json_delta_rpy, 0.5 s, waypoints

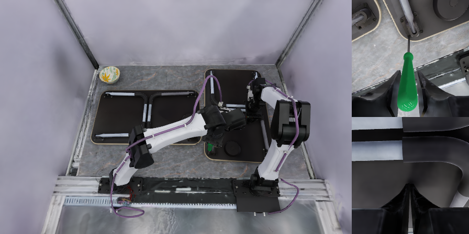R 338 -328 23, 8 1 -100, -7 -100 -1, 0. L 161 -103 170, 26 -15 -96, -43 -90 2, 22. Camera -134 17 944, 47 4 -88, 2 -100 -3

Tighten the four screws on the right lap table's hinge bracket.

{"right": {"position": {"x": -0.9, "y": 0.3, "z": -18.2}, "rotation": {"roll": -0.1, "pitch": 0.4, "yaw": 0.0}}, "left": {"position": {"x": -1.2, "y": -1.4, "z": -1.7}, "rotation": {"roll": 0.8, "pitch": -0.5, "yaw": -29.0}, "grip": 0.00}}
